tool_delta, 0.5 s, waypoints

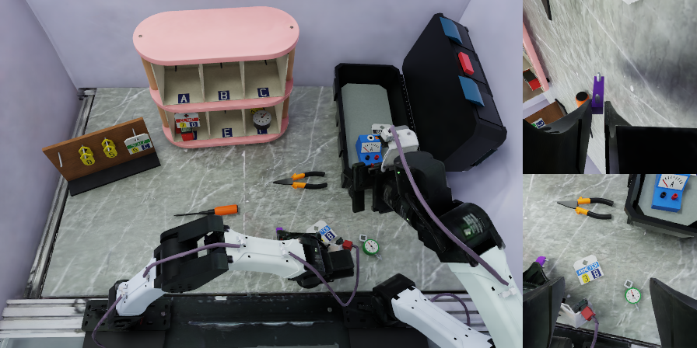R 240 678 389, -18 57 80, 98 0 22, 79. L 75 910 371, -3 66 75, 5 75 -66, 9. Camera 961, 2 85 52, 100 -2 0

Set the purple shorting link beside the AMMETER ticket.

R500500500500500500501 L496512518505498504491
